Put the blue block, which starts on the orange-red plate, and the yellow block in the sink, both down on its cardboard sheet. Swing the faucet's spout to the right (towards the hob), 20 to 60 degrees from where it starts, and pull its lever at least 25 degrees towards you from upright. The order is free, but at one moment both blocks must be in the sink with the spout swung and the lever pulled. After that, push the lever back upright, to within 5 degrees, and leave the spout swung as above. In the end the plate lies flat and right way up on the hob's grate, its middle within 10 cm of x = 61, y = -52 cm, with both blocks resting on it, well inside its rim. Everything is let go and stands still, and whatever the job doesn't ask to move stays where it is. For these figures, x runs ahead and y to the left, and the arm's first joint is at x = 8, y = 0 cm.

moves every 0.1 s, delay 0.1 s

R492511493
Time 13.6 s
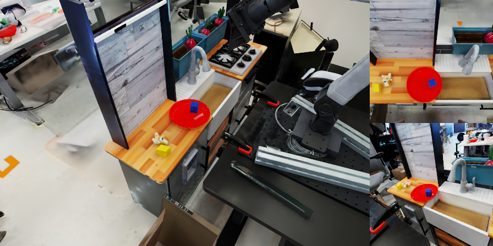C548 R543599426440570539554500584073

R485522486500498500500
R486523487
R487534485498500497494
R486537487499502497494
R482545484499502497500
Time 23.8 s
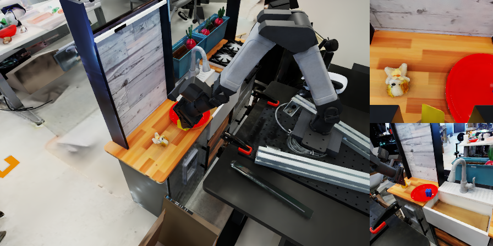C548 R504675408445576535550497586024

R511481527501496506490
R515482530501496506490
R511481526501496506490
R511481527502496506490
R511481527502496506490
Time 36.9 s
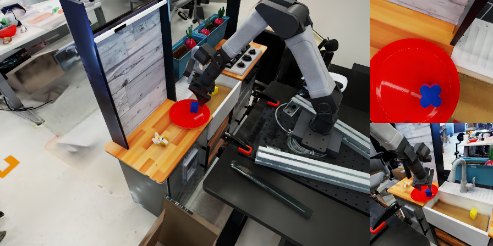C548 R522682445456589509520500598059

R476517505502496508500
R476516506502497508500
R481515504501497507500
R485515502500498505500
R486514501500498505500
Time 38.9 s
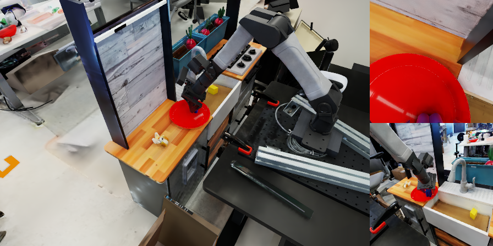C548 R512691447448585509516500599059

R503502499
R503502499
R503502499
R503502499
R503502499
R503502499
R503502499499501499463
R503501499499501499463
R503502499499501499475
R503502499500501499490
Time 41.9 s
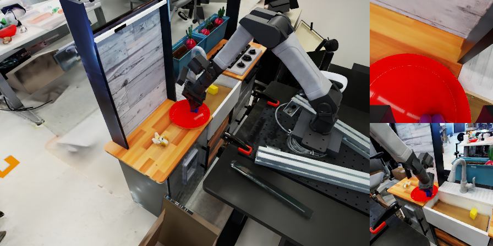C548 R513690446449585508517501599033

R523452510502506506490
R525454513504507508490
R525459525506511512490
R520461532509513515490
R515462533510513516490
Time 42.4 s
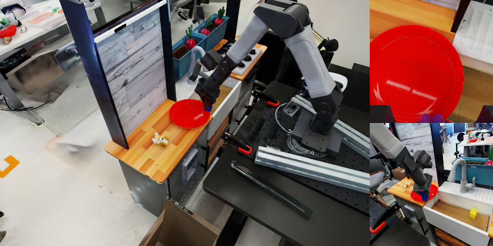C548 R531684444452587510527504596032

R510463541511516518490
R507465548513519519490
R498466544513515516490
R498467548512513514490
R498467553512512512490
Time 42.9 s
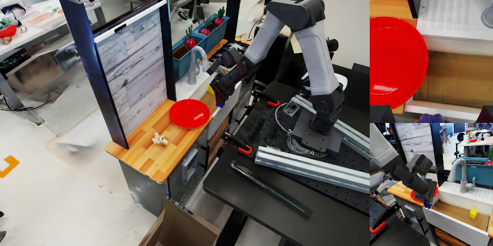C548 R541684450449583522545504589032

R504469558511512511490
R510472562510512508490
R509474562509509507490
R507476563508507505490
R502481548506504504490
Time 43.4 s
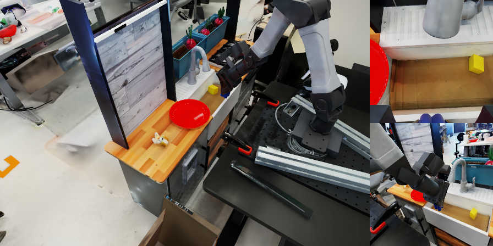C548 R548679469449578537560502580032

R508490540502503501490
R513496536499502498490
R518498542499503498490
R514495535
R509498535497500495490
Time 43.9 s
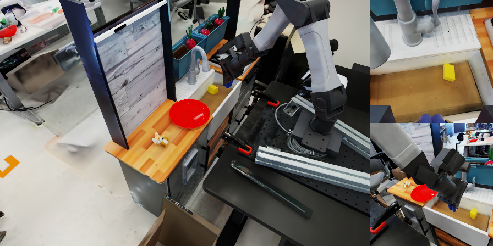C548 R553680482453578542567501574032

R504503536492498491490
R502504537492498490490
R502511531490497487490
R506521524486497483490
R506522516487497485490
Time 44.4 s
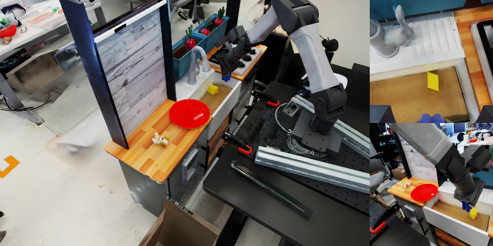C548 R551684499461585535568501573032

R505528503490497488490
R503530493492497491490
R498527497495497494490
R493528502498497496490
R490524505501496498490
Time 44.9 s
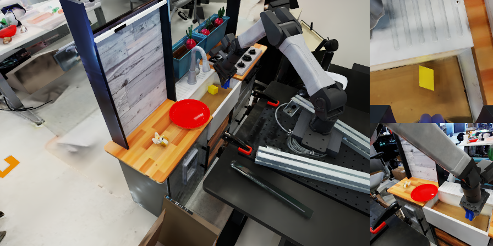C548 R553698498470592525568502573032

R489512510503497500490
R491509512504497500490
R491506517505498501490
R490501519506498502490
R491502518506498502490
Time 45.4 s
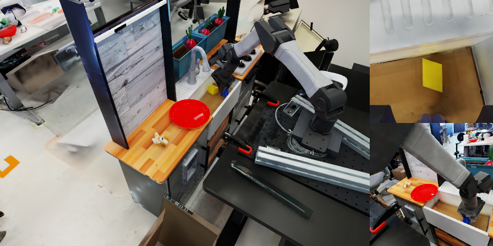C548 R553709495472594521568503574032

R491502517506498502490
R490502519507498502490
R489498520508498503490
R489495521508498503490
R488494522508498503490
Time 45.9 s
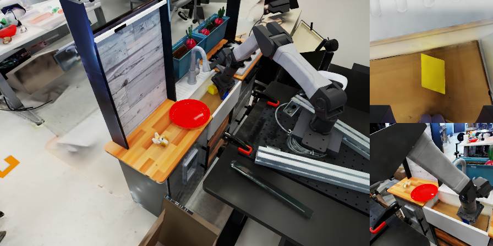C548 R554714494473594520568504574032

R488497521507498503490
R489499520507498503490
R490501518507498502490
R491501515506498502490
R491501515506498502490
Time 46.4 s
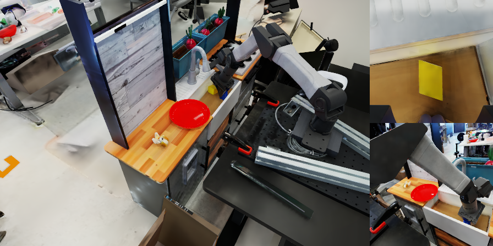C548 R553714496472593522568503574032

R492501514505498502490
R492501514505498502490
R492501513505498502490
R493501512505498502490
R494501509504498501490
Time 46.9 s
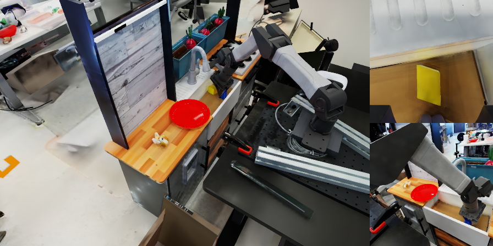C548 R552714498471593523568502574032

R495501508504498501490
R495501507503498501490
R497501505503498500490
R498501503
hold
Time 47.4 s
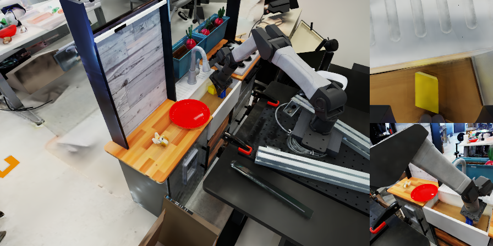C548 R550714500470592526567501574032

hold
hold
hold
R501500498
hold
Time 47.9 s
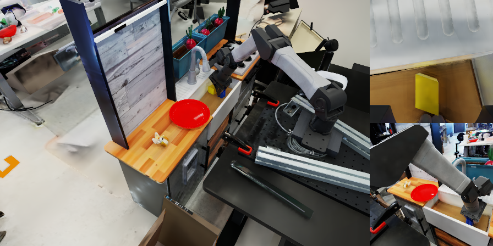C548 R550715500470592527566500575032

R501500498
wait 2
R501500498499500500523
R501500498499500500523
R501500498499500500518
R501497499
R500496500
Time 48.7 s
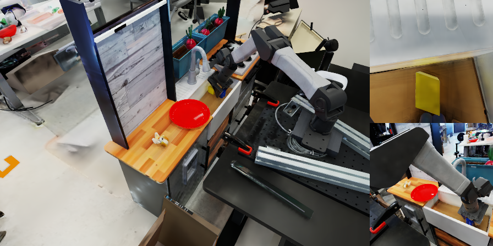C548 R551716499470592526566500575056

R500495501
R498485504
R496475507
R497464507
R498453507
R501434511
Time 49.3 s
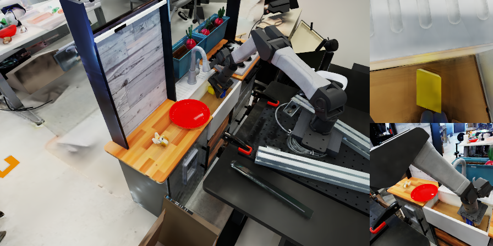C548 R551715498472593524566501575056

R503419517
R501429519503501502500
R510427516503501503500
R523428509501502502500
R526428492504501507500
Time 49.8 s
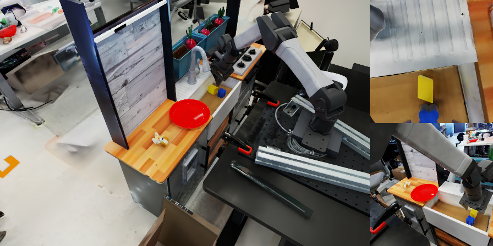C548 R552695502470592527566499575056

R520424483509500513500
R503423477516498519504
R483423485523497524500
R463423490526496526509
R464437504522497521506
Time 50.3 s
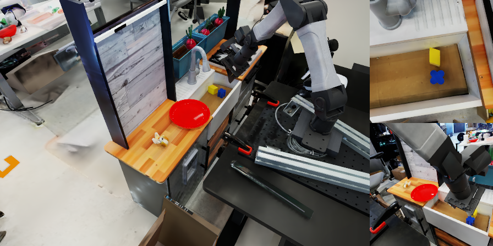C548 R561677484460586533565502576061

R454438499520497521500
R450438492518498521506
R450437477515498521506
R452439481514499520507
R458443489513500518500
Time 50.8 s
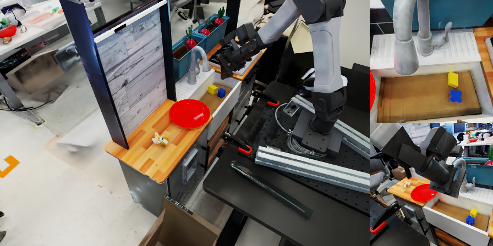C548 R548665475445573541560500580071

R473455500510502514500
R486466506507504510500
R494474510504504508500
R497477508503504506500
R498478508503504505500
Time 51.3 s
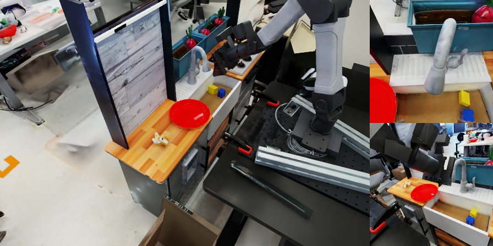C548 R539658471437564545558500582072

R498478508503503505500
R498480507503503505500
R499486506502502503500
R501494504
R502501501
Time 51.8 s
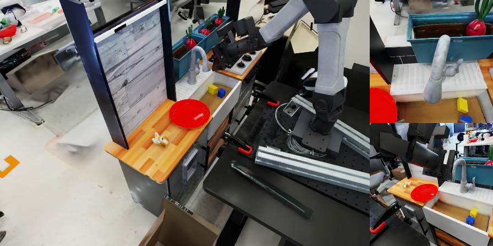C548 R538652473435559548560500580072

R502502500
R501502500
R501502500
R501502499
R501502499
R501502499
R501502499
R501502499
R500502499
R493509506
R484516512
R476523519
R472532519
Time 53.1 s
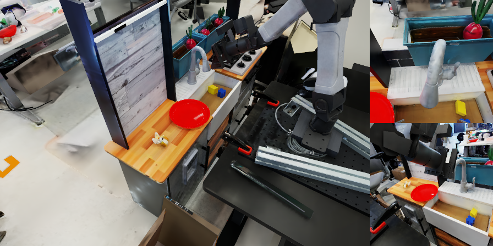C548 R536652477436559549561500579072

R475534519
R476531521
R488521523500497501500
R500514522500496501500
R504510514499496500500
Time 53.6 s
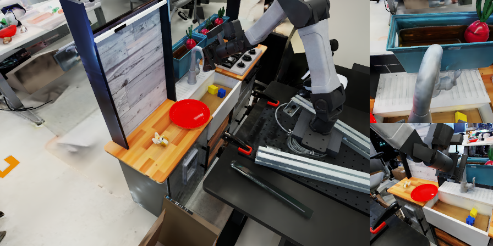C548 R529660487436559549561500579072

R508511513499495500500
R506514509498494499500
R505518506498492498500
R503519502497493498500
R503518501497493498500
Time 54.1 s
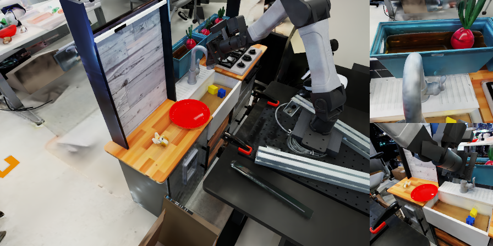C548 R533659494435558549560500580072

R502518500497493498500
R502518501498493498500
R503518502498494498500
R503518502498494498500
R502517501497494498500
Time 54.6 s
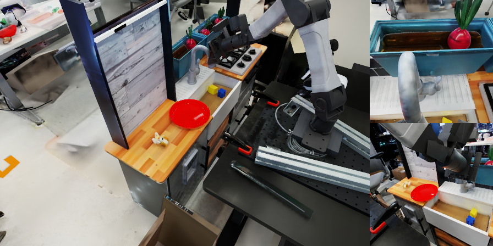C548 R535659496434558548558499581072

R501517498497495498500
R499517496497495499500
R498518495497496499500
R498518495498496499500
R498518495498496499500
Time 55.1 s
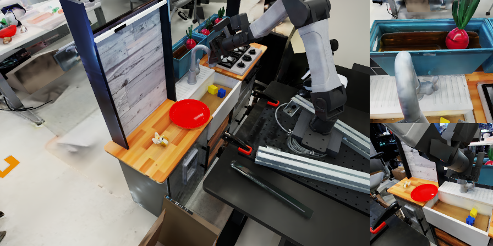C548 R536659497433558547557500582072

R498518495498496499500
R498515496498497499500
R498507498
R498499501
R497495502
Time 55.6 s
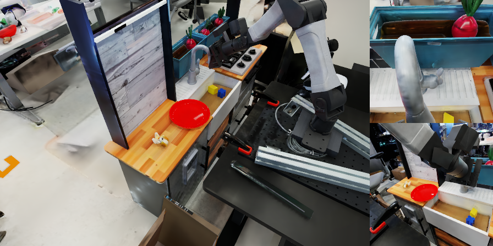C548 R536664495433560543555501584072

R498496502
R499498500
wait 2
R507493493
R515486487
R525479481500499500500
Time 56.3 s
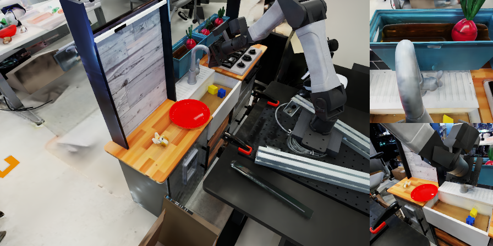C548 R536665494433561542554502584072

R531468481502498502500
R530470499505493507490
R528481513507487511490
R525497522507483513485
R521506526508479515495
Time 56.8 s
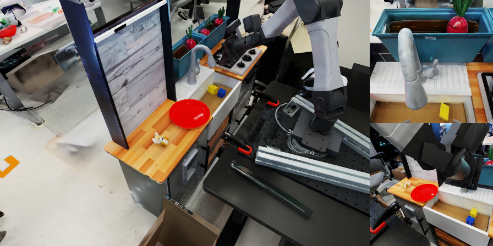C548 R550659495426555539549504587059

R513513527509477516484
R508513524509475517500
R493511521509476517487
R480509518508476517500
R465509507505480514494
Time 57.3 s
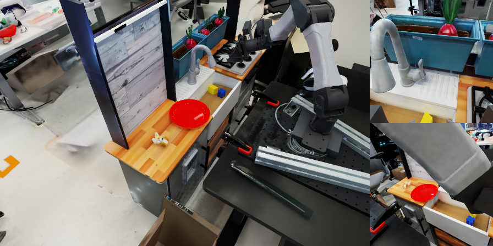C548 R555665508411538526529503596036

R456509498501484511500
R460507491499488507500
R459504493500491507500
R464502497500494506500
R470502502500496506500
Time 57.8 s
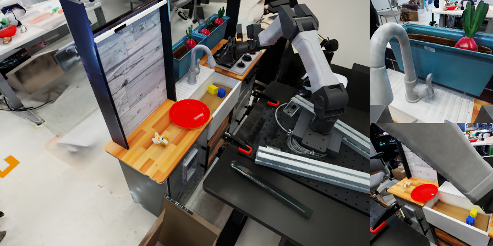C548 R542669509404527510511502599035

R474502503500497505500
R482501501500498504500
R484501500500498503500
R485501500500498503500
R484502501500498503500
